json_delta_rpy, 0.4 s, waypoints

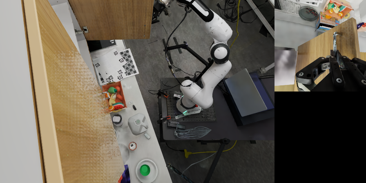R 381 -410 591, 65 54 -54, -64 77 -1, 10. Camera 425 383 1474, 0 -33 -94, -100 -1 0

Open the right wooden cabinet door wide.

{"arm": {"position": {"x": 7.3, "y": -21.8, "z": -2.7}, "rotation": {"roll": -0.8, "pitch": 2.1, "yaw": -0.7}, "grip": 0.00}}
